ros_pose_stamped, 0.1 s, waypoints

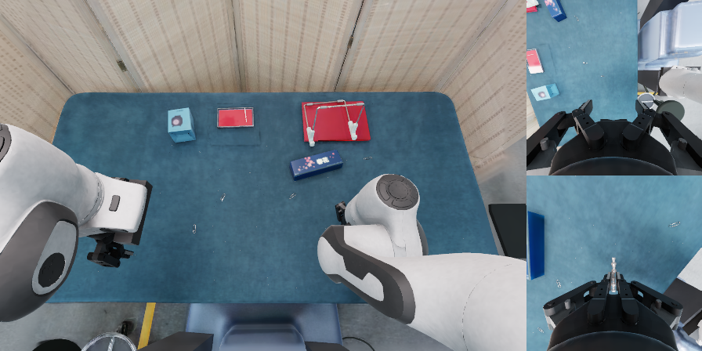R 408 -225 83, 1 0 -100, -84 -54 0, 10. L 331 245 321, 1 -1 -100, -100 1 -1, 85. Camera 233 -13 866, 38 3 -92, 7 -100 0
right_pose: {position: {x: 0.4081, y: -0.2252, z: 0.0835}, orientation: {x: -0.879, y: 0.477, z: -0.003, w: 0.001}}
right_gripper: {position: 0.0096}
left_pose: {position: {x: 0.3314, y: 0.2448, z: 0.3213}, orientation: {x: -0.703, y: 0.711, z: -0.007, w: 0.001}}
left_gripper: {position: 0.0849}

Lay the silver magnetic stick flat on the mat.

right_pose: {position: {x: 0.4535, y: -0.3016, z: 0.0689}, orientation: {x: -0.949, y: 0.314, z: 0.000, w: 0.001}}
right_gripper: {position: 0.0000}
